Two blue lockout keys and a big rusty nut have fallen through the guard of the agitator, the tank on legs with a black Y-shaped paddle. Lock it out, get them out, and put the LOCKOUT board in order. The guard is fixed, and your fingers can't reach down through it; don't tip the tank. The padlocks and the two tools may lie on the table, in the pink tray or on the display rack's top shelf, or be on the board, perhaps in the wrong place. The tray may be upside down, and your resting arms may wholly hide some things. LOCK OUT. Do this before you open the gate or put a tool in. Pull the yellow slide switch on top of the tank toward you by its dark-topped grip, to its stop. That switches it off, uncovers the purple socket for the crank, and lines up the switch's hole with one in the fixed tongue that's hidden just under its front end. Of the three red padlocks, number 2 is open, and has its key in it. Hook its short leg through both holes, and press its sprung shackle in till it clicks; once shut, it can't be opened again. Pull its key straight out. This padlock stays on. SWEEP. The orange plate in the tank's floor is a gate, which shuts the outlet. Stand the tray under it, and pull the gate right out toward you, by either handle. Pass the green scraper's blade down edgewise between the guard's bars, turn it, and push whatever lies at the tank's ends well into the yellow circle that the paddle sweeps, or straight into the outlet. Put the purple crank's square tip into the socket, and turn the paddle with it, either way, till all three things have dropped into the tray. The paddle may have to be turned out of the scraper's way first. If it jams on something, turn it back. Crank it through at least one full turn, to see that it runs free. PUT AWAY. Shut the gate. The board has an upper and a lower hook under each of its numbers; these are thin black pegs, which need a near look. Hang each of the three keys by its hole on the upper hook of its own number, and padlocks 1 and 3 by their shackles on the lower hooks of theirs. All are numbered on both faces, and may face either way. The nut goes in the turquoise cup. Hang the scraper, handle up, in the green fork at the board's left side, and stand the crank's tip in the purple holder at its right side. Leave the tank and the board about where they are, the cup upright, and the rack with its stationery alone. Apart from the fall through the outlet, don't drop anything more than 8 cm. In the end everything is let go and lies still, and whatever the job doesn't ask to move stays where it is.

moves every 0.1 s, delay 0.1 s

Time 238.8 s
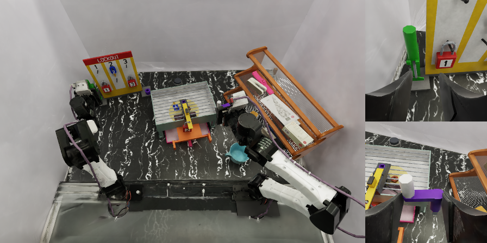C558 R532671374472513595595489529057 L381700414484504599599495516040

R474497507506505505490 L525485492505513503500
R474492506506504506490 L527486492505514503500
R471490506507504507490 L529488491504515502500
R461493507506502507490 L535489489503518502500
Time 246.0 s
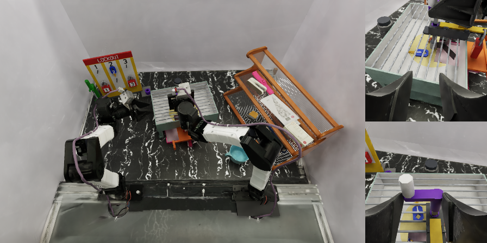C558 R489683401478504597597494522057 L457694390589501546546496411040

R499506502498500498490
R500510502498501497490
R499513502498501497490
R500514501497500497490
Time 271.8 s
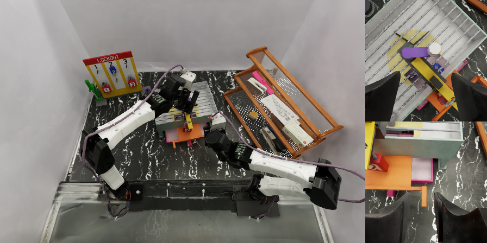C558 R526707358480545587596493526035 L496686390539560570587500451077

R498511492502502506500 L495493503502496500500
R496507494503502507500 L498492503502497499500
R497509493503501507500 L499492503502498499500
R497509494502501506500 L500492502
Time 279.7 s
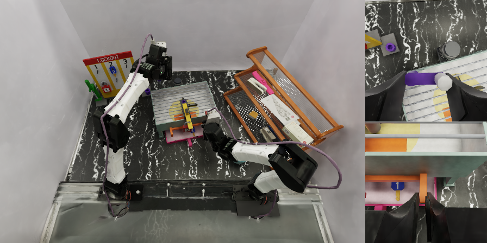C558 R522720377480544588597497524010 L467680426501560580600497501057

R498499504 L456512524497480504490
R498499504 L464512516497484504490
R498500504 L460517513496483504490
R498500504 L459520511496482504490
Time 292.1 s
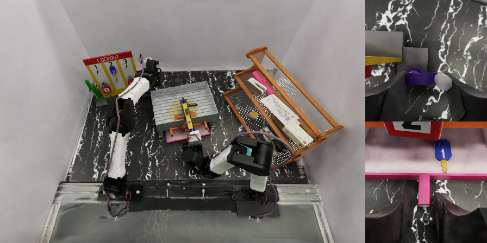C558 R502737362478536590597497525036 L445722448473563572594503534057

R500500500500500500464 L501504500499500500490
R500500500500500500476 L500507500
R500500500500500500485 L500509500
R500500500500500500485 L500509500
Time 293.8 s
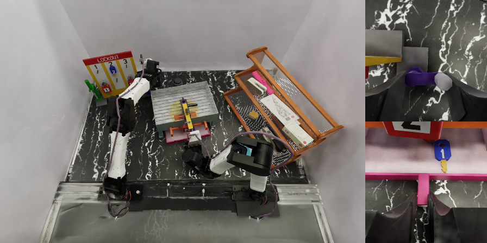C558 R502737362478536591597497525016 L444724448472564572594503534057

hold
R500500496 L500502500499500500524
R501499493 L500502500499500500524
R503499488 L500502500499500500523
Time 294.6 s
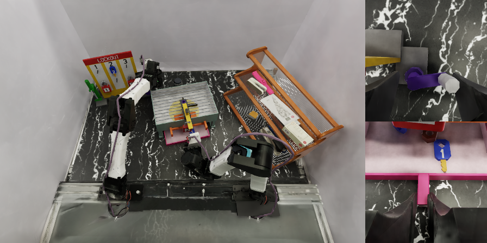C558 R501737358478537590597497525016 L444725448472564572594503534080

R513498473497501499490 L502455468499500499500
R513499480497502499490 L503451471
R513499481497502499490 L499444471501501499500
R512500481496502499490 L495447468500501499500
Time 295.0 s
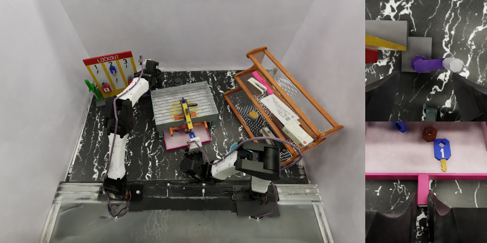C558 R502736351477539589597497526016 L444717442473565571594503533080

R513500480496502499490 L490454460496501500500
R512500479495502498490 L488455456494502499500
R512500479495502498490 L487454456493502499500
R511500479495502498490 L487456454493503499500
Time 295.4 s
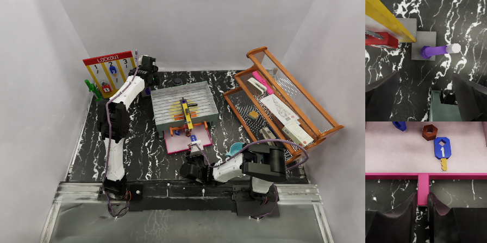C558 R504737346478542588597497526016 L443706434474566570595503532080

R511500479495502498490 L485461450491504499500
R511500479494502498490 L483465447490504499500
R511500479494502498490 L483468445488505499500
R511500479494501498490 L485478441486506498500
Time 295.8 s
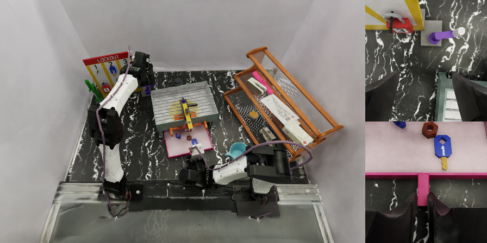C558 R505737341479546586597497525016 L439695423476570567595503531080

R511500478494501498490 L487488438485507497500
R511500478494501498490 L488495436484507496500
R509499484495501498490 L488500435484507496500
R508499489496501499490 L489500437486507495500
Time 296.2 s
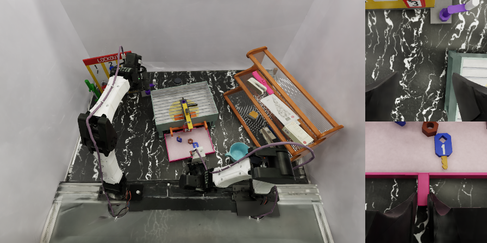C558 R506737335480549585597497525016 L435693409481578560596503527080

R507499494497501499490 L490501440487507495500
R506499495 L493498452490506496500
R505499495 L494495459492505497500
R505498496 L495494464494505497500
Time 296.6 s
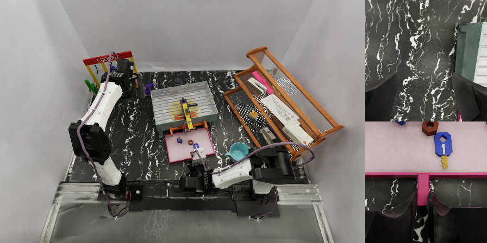C558 R507737335480550584597498524016 L432694397485583553597502524080

R504499496 L495495464494504498500
R503499498 L494494466494504498500
L495493470495503498500
L496494473495503498500
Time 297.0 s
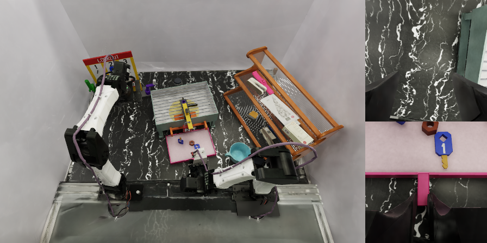C558 R508736334481551584597498524016 L430693391488585551598501522080

L496496474495503499500
L497496474495503499500
L497496475496503499500
L497495475496503499500
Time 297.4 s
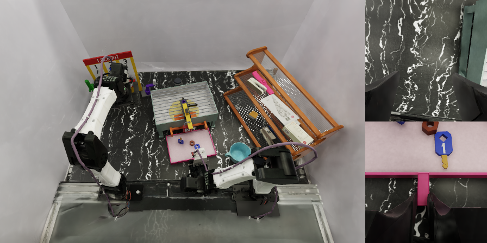C558 R508736334481552583597498524016 L429693388489586550598501521080

L497495478497502499500
L498496481497502499500
L499497484497502499500
L499497485497502499500
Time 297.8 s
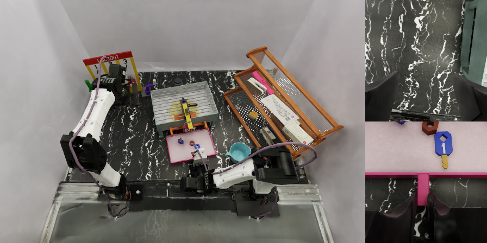C558 R508736334481552583597498524016 L429692386489586550598500521080

L499497485497502499500
L499497485497502499500
L500497487497502500500
L500498491
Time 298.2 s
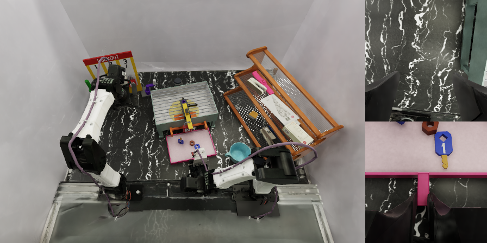C558 R508736334481552583597498524016 L428692384490587548598500520080

L501500495
hold
hold
hold
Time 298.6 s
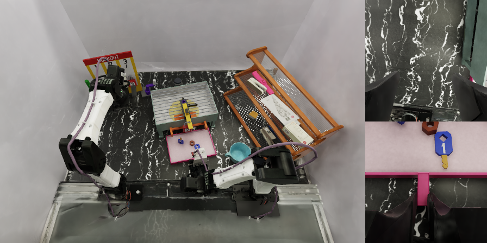C558 R508736334481552583597498524016 L428691382490588547598500519080

L500500502
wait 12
L513501494506503499468
L526502486512507498468
L528501483514507498476
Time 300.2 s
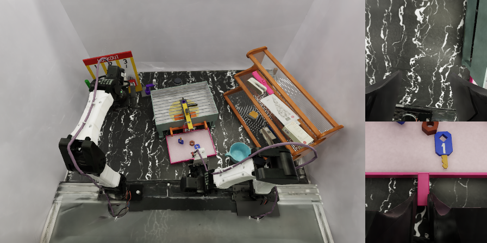C558 R508736334481552583597498524016 L430694380491587548599500517049

L534495483519509498500
L535492488522508497500
L530498491519505497500
L532501490519505497500
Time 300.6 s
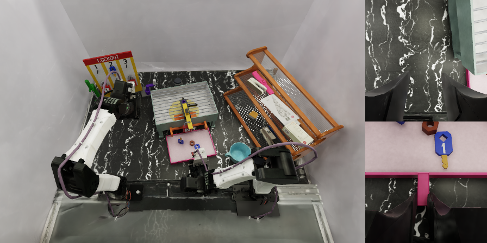C558 R508736334481552583597498524016 L440695372501579561600497503048

L532500492521504496500
L529502492519504497500
L531501490520504496500
L532499491521503495500
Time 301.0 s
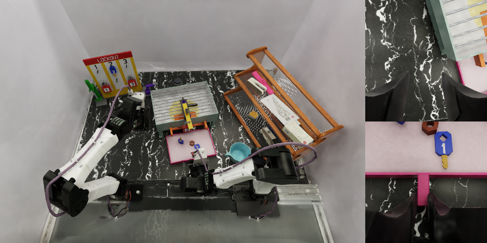C558 R508736334481552583597498524016 L450698367509569572600496492048

L530501491519503495500
L531503489520503495500
L530503491521502494500
L530505490520502494500
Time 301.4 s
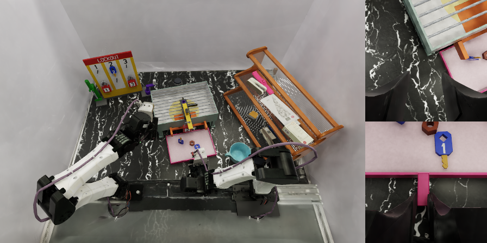C558 R508736334481552583597498524016 L460703361519557580598496480048

L530505488520502493500
L530503489520501492500
L528503489519500492500
L527504488519500492500
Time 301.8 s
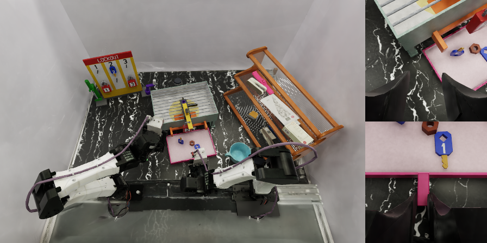C558 R508736334481552583597498524016 L470709354529545585595499468048

L527505488519500491500
L520502493515498492500
L519502493514498492500
L519499493514498491500
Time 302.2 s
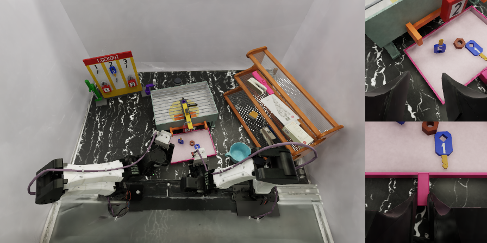C558 R508737334481552583597498524016 L477714349535533588593501463048

L520505491514499492500
L519510491512500494500
L514508504510498493500
L512504512508497492500
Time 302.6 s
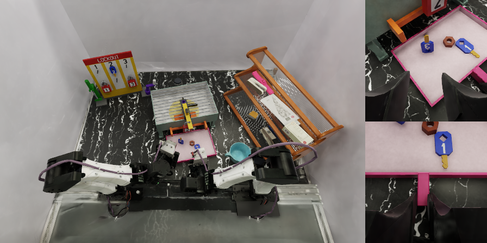C558 R508737334481552583597498524016 L483721346539524589591504459048

L509501515506497492500
L508499515504497492500
L507498513503498493500
L507501510502499494500
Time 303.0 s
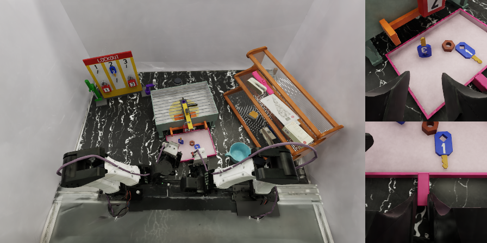C558 R508737334481552583597498524016 L486723349538519591592503461048

L506503508501500496500
L505504507501501497500
L504503507501501497500
L504504507
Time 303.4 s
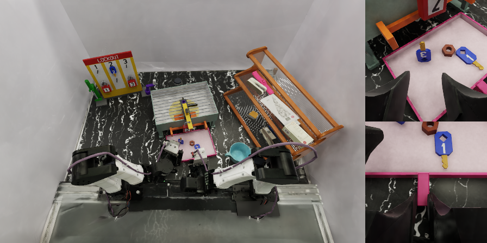C558 R508737334481552583597498524016 L487725352538518591592501461048

L503504505
L502502503
L501500502
hold
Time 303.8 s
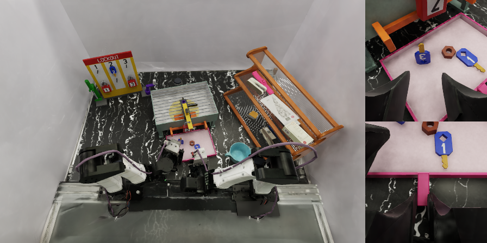C558 R508737334481552583597498524016 L488726353539517591592501461048

hold
L499502500
L499502500
hold
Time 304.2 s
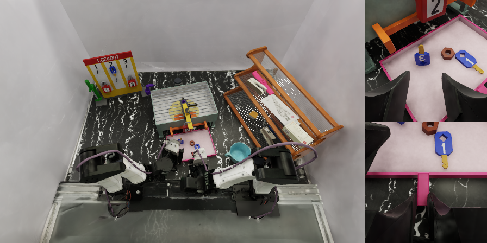C558 R508737334481552583597498524016 L488726353539517591592500461048

hold
hold
hold
hold
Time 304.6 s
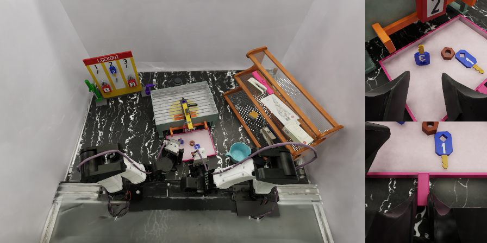C558 R508737334481552583597498524016 L488726353539517591592500460048

L501507507500498500500
L502513514500496500500
L503512513500496500500
L508505514501497498500
L515494515502499494500
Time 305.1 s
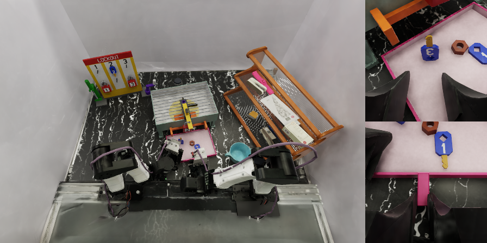C558 R508737334481552583597498524016 L485733356534521592593505464048

L516492516502499493500
L514494515502500495500
L514494512502501496500
L514493511502501496500
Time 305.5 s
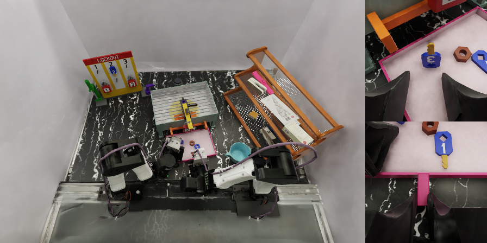C558 R508737334481552583597498524016 L487734359533520592594503466048

L514493511502501496500
L513493511501501496500
L513493511501501497500
L512493509501501497500
